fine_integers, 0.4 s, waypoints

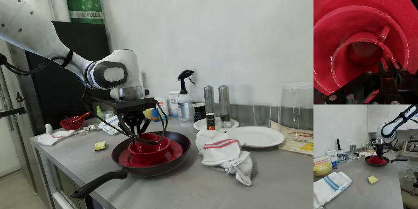R 604 -62 91, -2 2 -100, -84 55 3, 5. Camera 205 -622 373, 67 71 -21, 70 -70 -14
60363,-6220,9116,14885,-27520,-444,480

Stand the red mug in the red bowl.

60842,-6625,8378,14686,-27763,-17,39
